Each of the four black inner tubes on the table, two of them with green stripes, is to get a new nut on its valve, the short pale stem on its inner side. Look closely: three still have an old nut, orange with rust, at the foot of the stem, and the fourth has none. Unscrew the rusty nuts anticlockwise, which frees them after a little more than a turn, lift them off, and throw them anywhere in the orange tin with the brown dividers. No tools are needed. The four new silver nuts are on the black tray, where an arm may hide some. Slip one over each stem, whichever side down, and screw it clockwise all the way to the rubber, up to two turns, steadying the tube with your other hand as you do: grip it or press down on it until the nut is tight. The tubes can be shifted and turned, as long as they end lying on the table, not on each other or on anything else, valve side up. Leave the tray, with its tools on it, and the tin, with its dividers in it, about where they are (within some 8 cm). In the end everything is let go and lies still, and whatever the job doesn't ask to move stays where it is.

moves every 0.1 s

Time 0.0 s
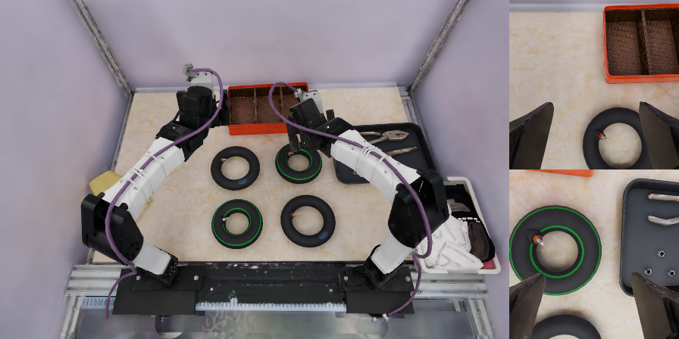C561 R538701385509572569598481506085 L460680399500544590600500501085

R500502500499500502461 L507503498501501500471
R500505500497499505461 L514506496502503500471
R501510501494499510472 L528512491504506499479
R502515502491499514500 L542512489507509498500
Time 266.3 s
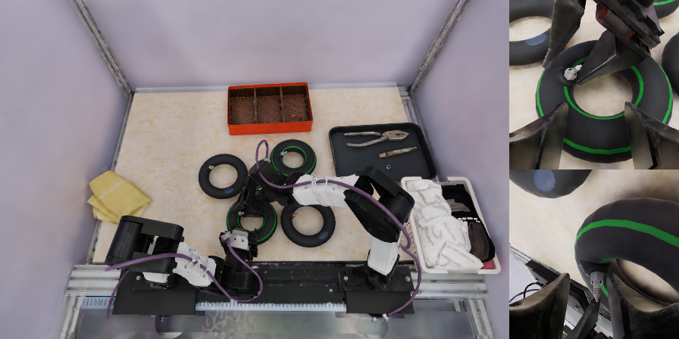C561 R478733338439577517574563479037 L485730324522510597598500478056

R498503500526468491500 L499534490487509513500
R496499501535458489500 L499534490487509513500
R493495501542450488500 L499534490487509512500
R494495499545446487500 L500534490487509512500
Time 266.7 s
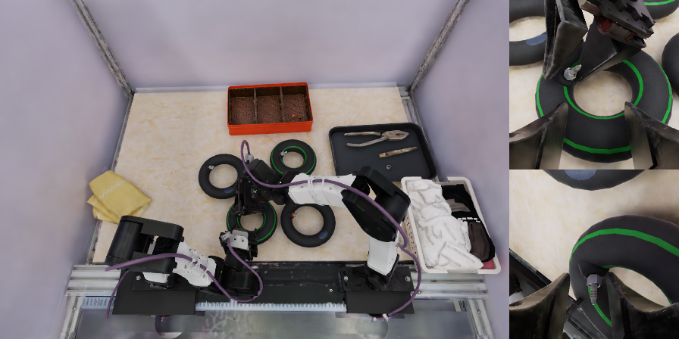C561 R477733337438577516578558524037 L485730324522510597598500478056

R497498499547445486500 L500534490487509512500
R497498501548445486500 L500534490487509512500
R497497502548445486500 L500534490487509512500
R496496503549445487500 L500534490487509512500
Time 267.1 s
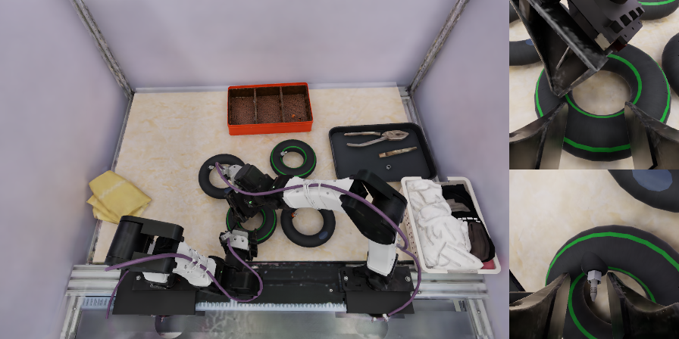C561 R477733335439578515556529578037 L485730324522510597598500478056

R495495504549444487500 L500534490487509512500
R495494504549444488500 L500534490487509512500
R497496503545450488500 L500534490487509512500
R500498502540456489500 L500534490487509512500
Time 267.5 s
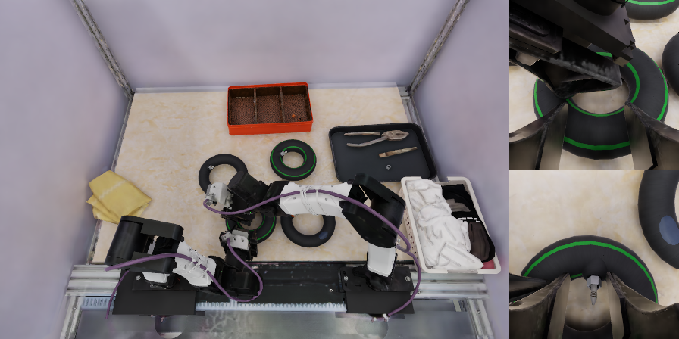C561 R475732335438577515510489599037 L485730324522511597598500478056

R502500503528471491500 L500534490487509512500
R504501503518482494500 L500534490487509512500
R504501502511491495500 L500534490487509512500
R503500502507495497500 L500534490487509512500
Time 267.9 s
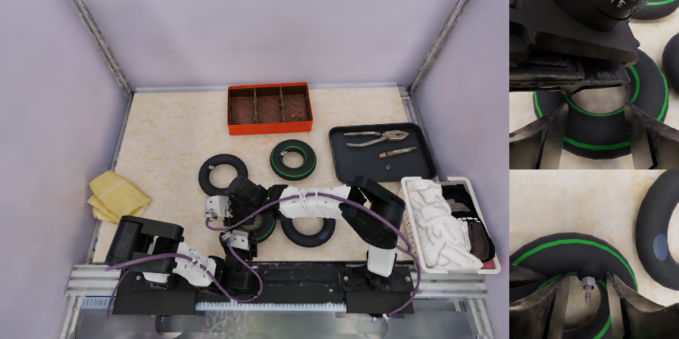C561 R475733336439578516491473596037 L485730324522511597598500478056

R502498501505497498500 L500534490487509512500
R502498500504498498500 L500534490487509512500
R502498500503499499500 L500534490487509512500
R501498500 L500534490487509512500
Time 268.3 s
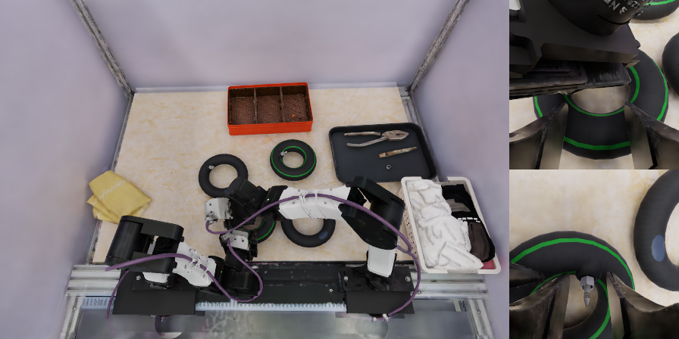C561 R476733336440578517488470595037 L485730324522511597598500478056

R501498500 L500534490487509512500
R501497500 L500534490487509512500
R500497500 L500534490487509512500
R500497500 L500534490487509512500
R499496500 L500534490487509512500
R499496500 L500534490487509512500
R500497500 L500534490487509512500
R500497500 L500534490487509512500
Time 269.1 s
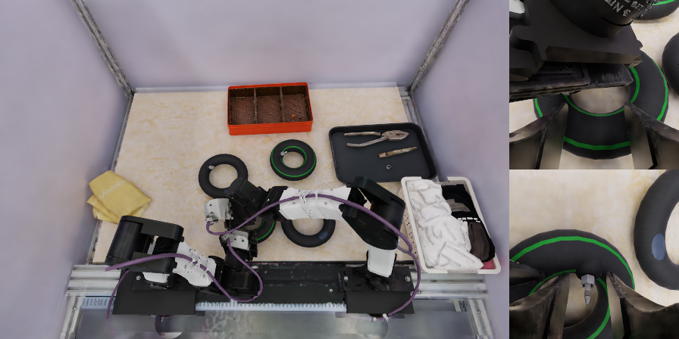C561 R476733336440578518488469594037 L485730324522511597598500478056

L500534490487509512500
L500534490487509512500
L500534490487509512500
L500534490487509512500
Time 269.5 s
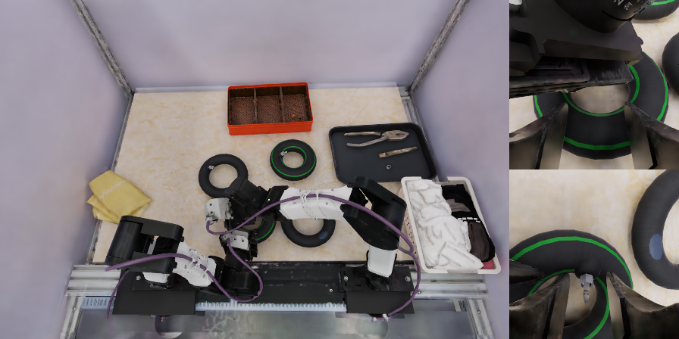C561 R476732336439578518488469594037 L485730324522511597598500478056

R500501500499500499463 L500534490487509512500
R500501500499500499463 L500534490487509512500
R500501500499500499476 L500534490487509512500
R500501500499500499488 L500534490487509512500
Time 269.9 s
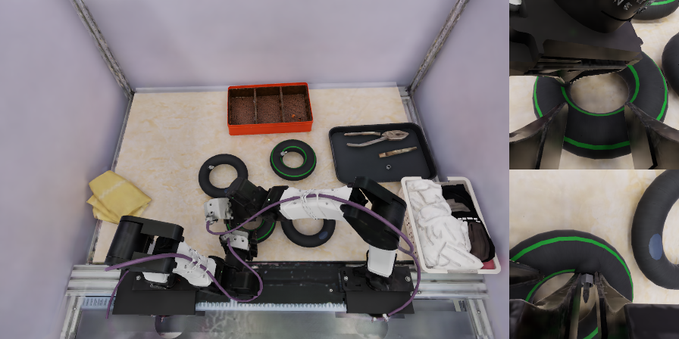C561 R476732336439578518488469594013 L485730324522511597598500478056

R500501500499500499488 L500534490487509512500
R500501500499500499488 L500534490487509512500
R500500500493508501490 L500534490487509512500
R500500501487517504490 L500534490487509512500
R500500502481524505490 L500534490487509512500
R499499502477528507489 L500534490487509512500
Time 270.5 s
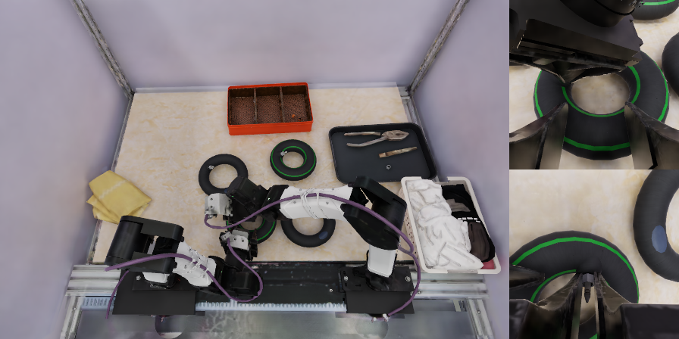C561 R476732336440578519498475597012 L485730324522511597598500478056

R498499503475529507490 L500534490487509512500
R497500503474530508490 L499534490487509512500
R497500503473531508490 L499534490487509512500
R497500503472531509490 L499534490487509512500
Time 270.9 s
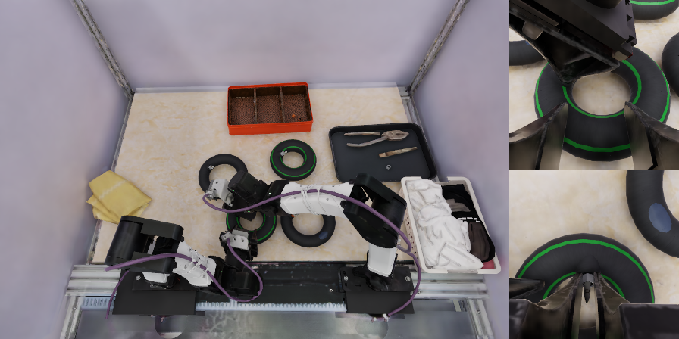C561 R477732337440578520529498596011 L485730324522511597598500478056

R498500503472531509490 L499534490487509512500
R498501503472531509490 L499534490487509512500
R498501503472531509490 L499534490487509512500
R500500500500500500490 L499534490487509513500
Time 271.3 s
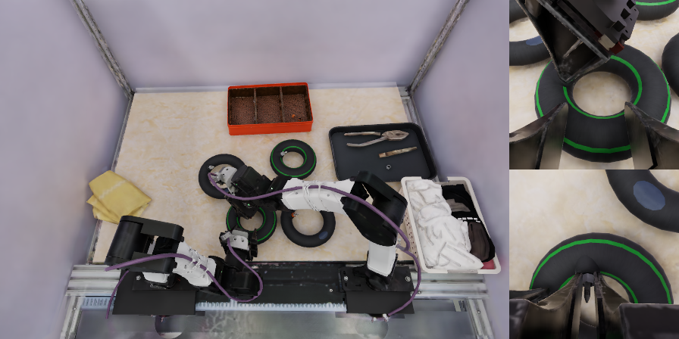C561 R477732338440578520552518584011 L485730324522510597598500478056

R500500500500500500490 L500534490487509512500
R500500500503497499490 L500534490487509512500
L500534490487509512500
L500534490487509512500
R499501503494506502490 L500534490487509512500
R498501504486514505490 L500534490487509512500
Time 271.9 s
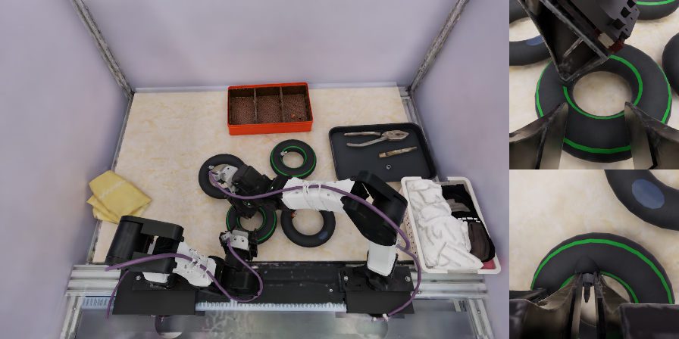C561 R477732338440578520552519583012 L485730324522510597598500478056

R498502504480521507490 L500534490487509512500
R500500500500500500490 L500534490487509512500
R500500500500500500490 L500534490487509512500
R500500500502497499490 L501534490487509511500
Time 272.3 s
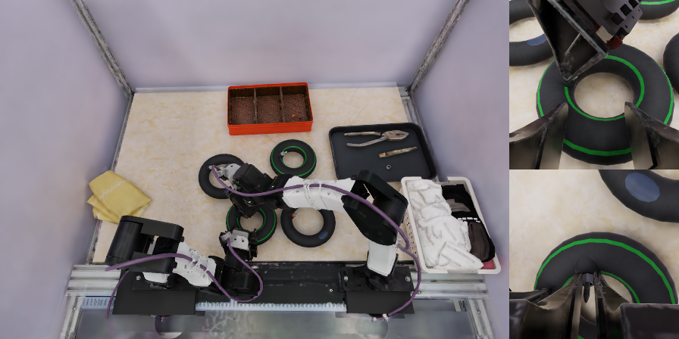C561 R478732338441578520558524578012 L485730324522510597598501478056

L501534490487509511500
R500500502502499500520 L500525492490507508500
R501500502502499500520 L500517495493505506500
R506494501502499500519 L500509497496502503500
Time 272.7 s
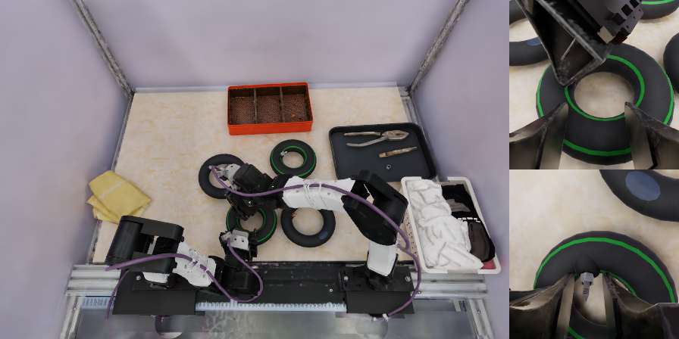C561 R478732337441578519557524578029 L485730324522510597598501478056

R510488499 L500501500500500500500
R523475496499501501500 L500494500
R534465492497503503500 L501488499
R554461491492507504500 L506473499499502502500
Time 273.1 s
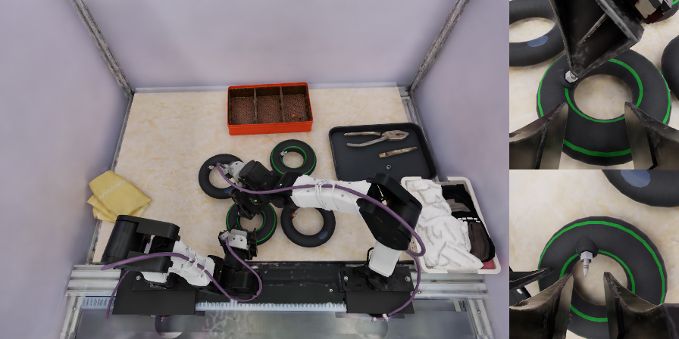C561 R484724336440578520557524578031 L484728324522510597598498478056

R567463490487511506500 L510460499499503503500
R578474490481513506500 L528451498500505504500
R582485489478514507500 L543448498500506506500
R583498489476513507515 L560461497501508509500
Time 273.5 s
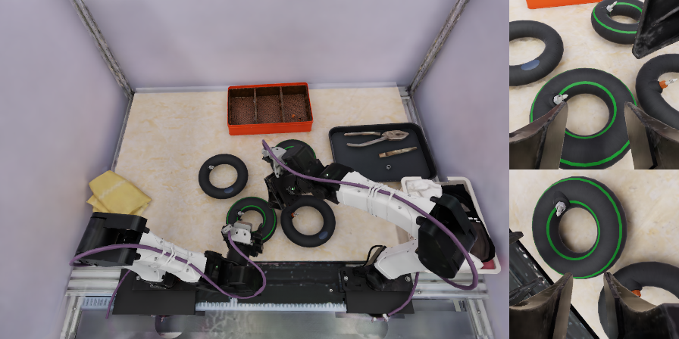C561 R508712338437575522566537565033 L492714323525510596597495475056

R582507487475512507515 L572473498501509508500
R571513486476509507511 L579489498501509507509
R560517486479506508500 L583499498501510506509
R538523485482502508500 L576506497500510502507
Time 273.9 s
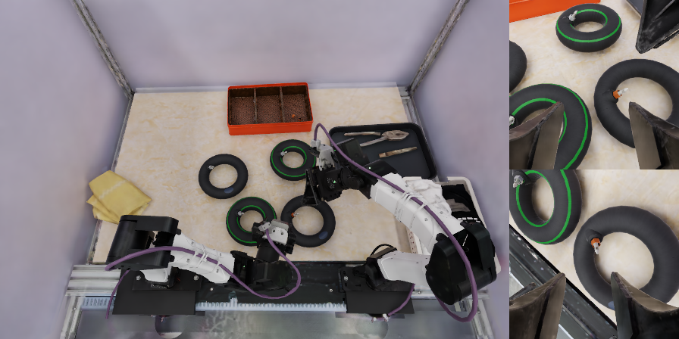C561 R533714339437575520574551543045 L513713322531512594595503469065

R522528486485500508500 L568511498500509500500
R503525488489498507500 L549516499500508499500
R492522491491497506500 L537519499500507499500
R489515496494498506500 L525515500500505498500
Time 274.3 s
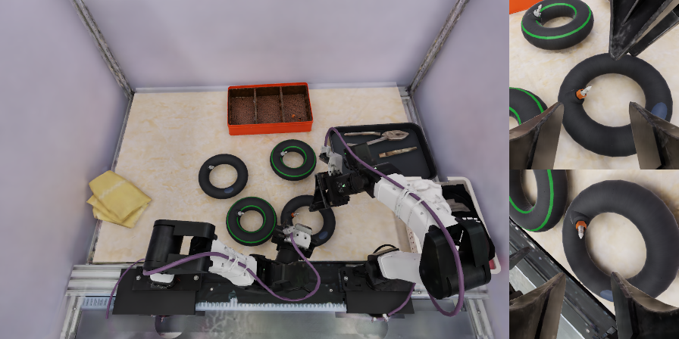C561 R537721336435575513573558537045 L525720322536513593593505463065

R489510499497499505500 L520510500500504497500
R491507499497500505500 L516504501500503496500
R492506498497500504500 L514501501500503496500
R493506497496500504500 L512499501500503497500
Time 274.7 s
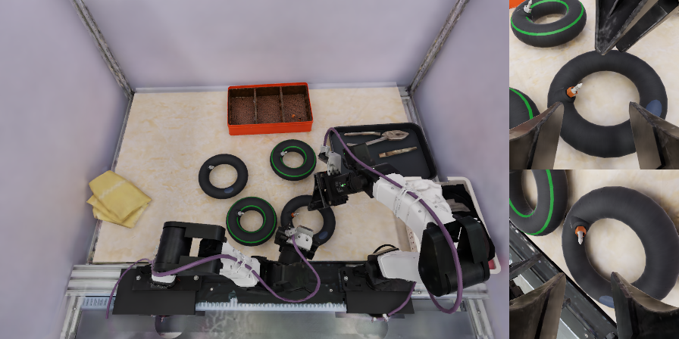C561 R536721337434574514572558538045 L527722321537512592592503462065

R493507496496499504500 L510500501
R494507495495499504500 L509501501
R495506495496499503500 L508503501
R496502497497500502500 L507503501
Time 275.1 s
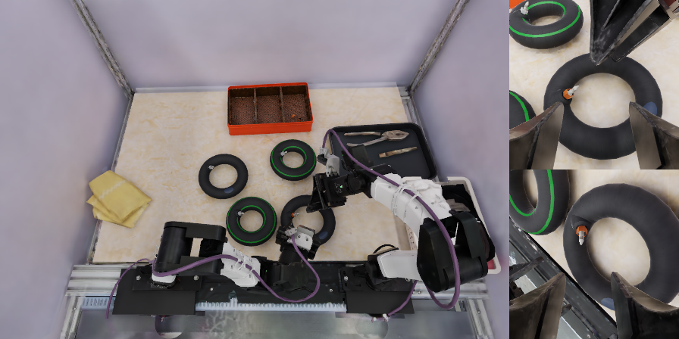C561 R535723336432572511571561536045 L528722321538511592592502461065

R497499499 L507503501
L506500501
L506497500
L504496500
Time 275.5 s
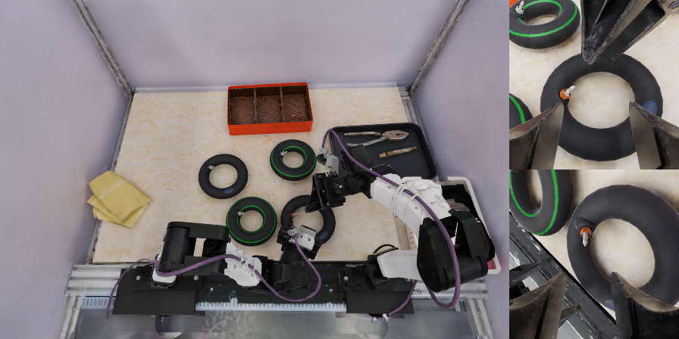C561 R534723336431572511570562535045 L529723322540512591592503460065

L502497500
hold
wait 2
L499508499500502500500
L498516498500504500500
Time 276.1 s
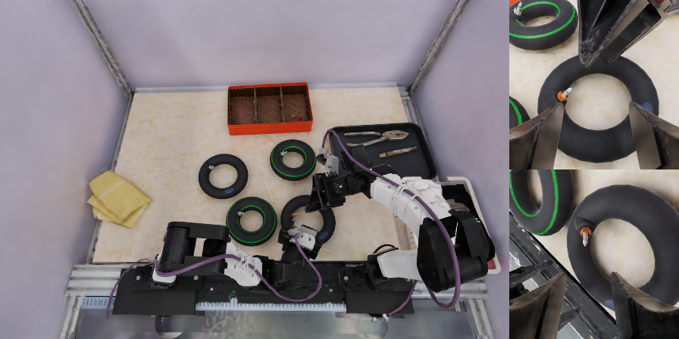C561 R534723336431572511570562535045 L530722321540511591591501459065

R498503498498505501500 L497523497500506501500
R496506497495510502500 L494530496500508502500
R493508496494515503500 L493528497500506502500
R491505498495518503500 L495523498500504501500
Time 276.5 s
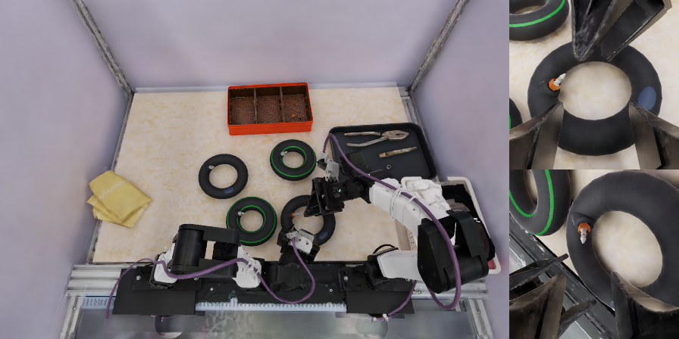C561 R533726333431572510571566525045 L530730321545512588589502454065

R488504506494519504500 L494519499500503502500
R487506512492520504500 L492518499500502504500
R486511516489521503500 L488521499500503507500
R485515515487521503500 L486524499500503509500
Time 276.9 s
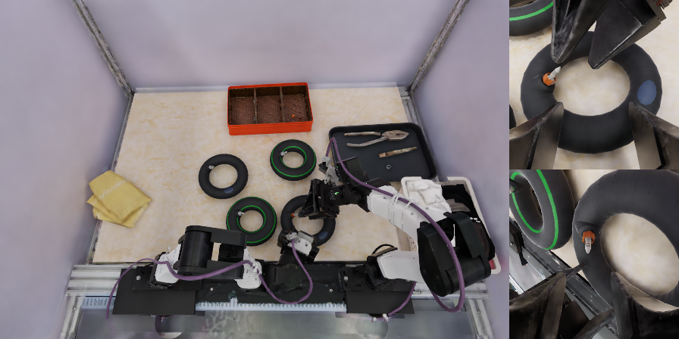C561 R529729333430570514571570505045 L530732320547512588588501453065

R486516514487519503500 L484530498500504512500
R488513514489517503500 L482534498500504515500
R490509515492515502500 L480537498500504517500
R492505513496512501500 L480537498500504519500
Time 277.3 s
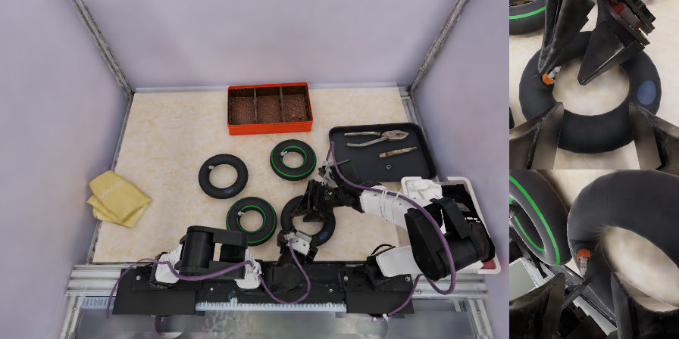C561 R526733334430570514569571485045 L530732320547511587588499452065

R493505511499508500500 L480537498500504519500
R494506510501506500500 L480537498500504519500
R494508509502504499500 L480537498500504519500
R496507508502503499500 L480537498500504519500
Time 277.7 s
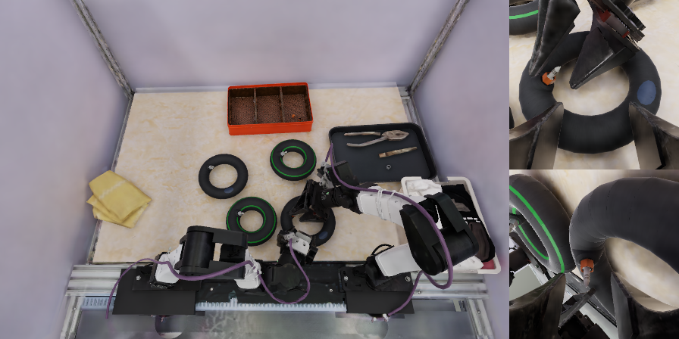C561 R523734335430570515567571481045 L530732320547511587588499452065

R496506508503502498500 L480537498500504519500
R497506509503502499500 L480537498500504519500
R498505508503502498500 L480537498500504519500
R499504508503502498500 L480537498500504519500
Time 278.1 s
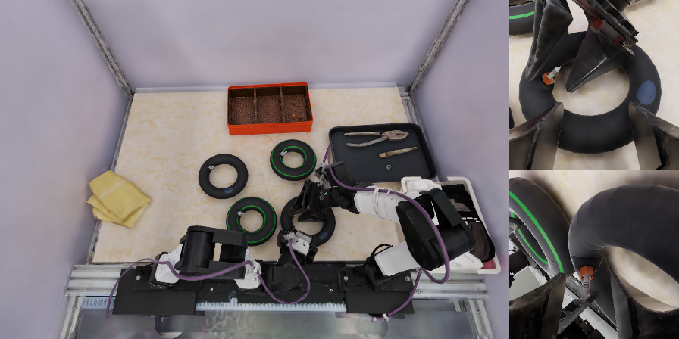C561 R522736335430570515567571481045 L530732320547511587588499452065

R500502507503502498500 L480537498501504519500
R501501507503502499500 L480537498500504519500
R501501507503502499500 L480537498500504519500
R501501506503502499500 L480537498500503519500
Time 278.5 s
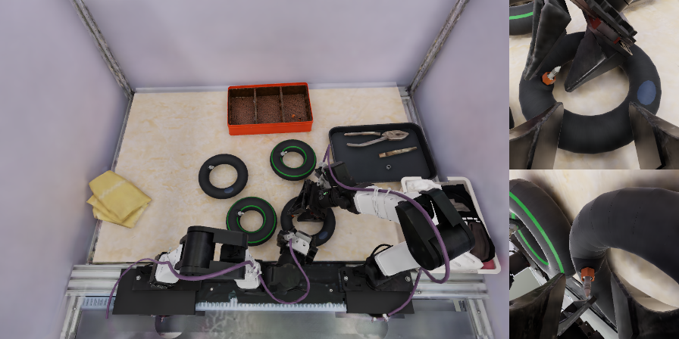C561 R522736336430570515567571481045 L530732320548511587588499452065

R501502506502502499500 L480537498500503519500
R501502504 L480537498500503519500
R501502502 L480537498500504519500
L480537498500503519500
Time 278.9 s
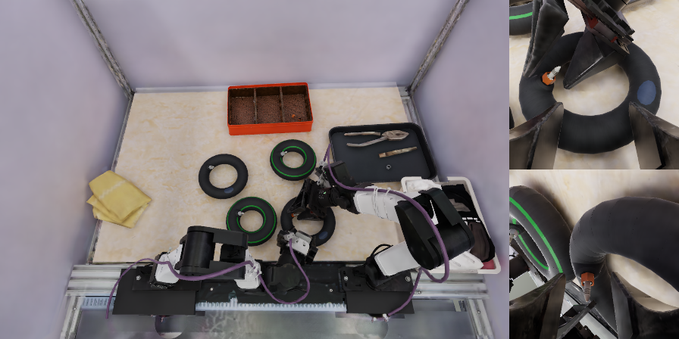C561 R522736337431570518568571482045 L530732320548511587588499452065

L480537498500503519500
L480537498500503519500
L480537498500504519500
R500500499500500500460 L479541498500504521500
R500500499500500500460 L478544497500505522500
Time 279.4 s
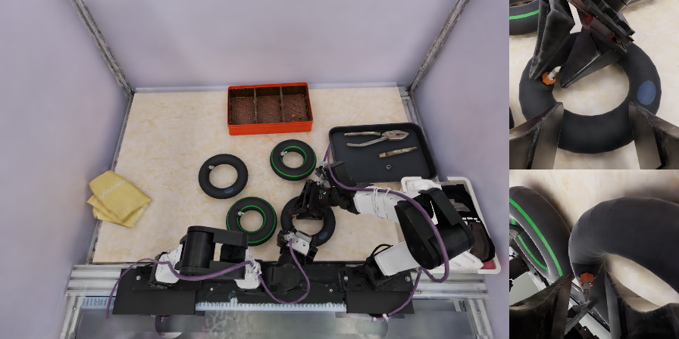C561 R522736337431570518568571481034 L530732320548511587588499452065

R499498500509490496467 L477548497500506523500
R499497501519480492490 L475552496499506525500
R498496501533466489490 L476551496499506525500
R497495500544455486490 L476551496499506524500
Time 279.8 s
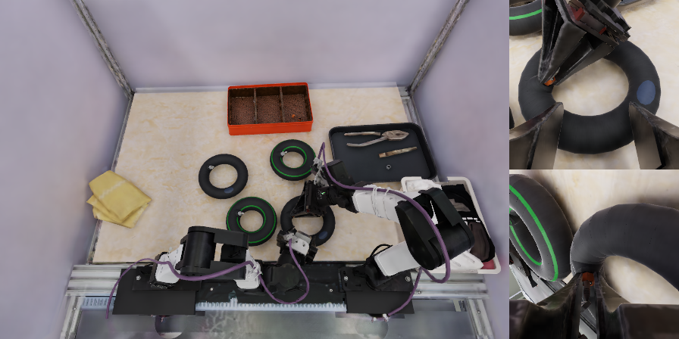C561 R522736337431570517572570503011 L530732320548510587588499452065

R497494499552448485490 L476551496499506524500
R497494498555445484490 L476550496499506524500
R498495497556444484490 L476550496499506524500
R499496496556443484490 L476551496499506525500
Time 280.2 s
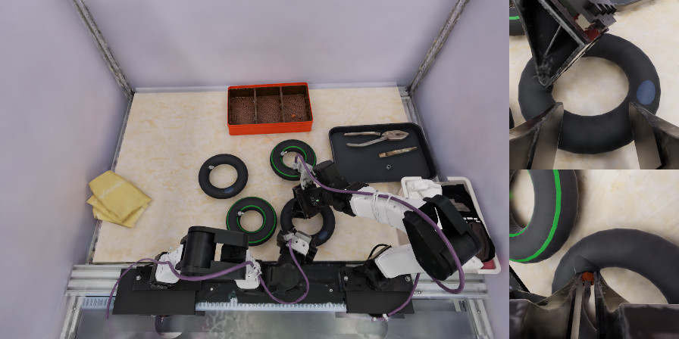C561 R520735336432571518562542567011 L530732320548510587588499452065

R499497495556442484490 L476550496499506525500
R500498494556442484490 L476551496499506525500
R501499494550448486490 L476550496499506525500
R502499495543455488490 L476551496499506525500
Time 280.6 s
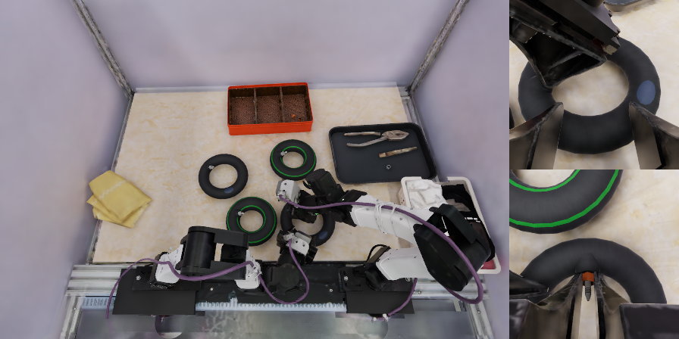C561 R520734335433571519525498597011 L530732320548510587588499452065

R502499496529469492490 L476551496499506525500
R502499497517481494490 L476550496499506525500
R502499498509490496524 L476550496499506525500
R502499498505494498524 L476551496499506525500
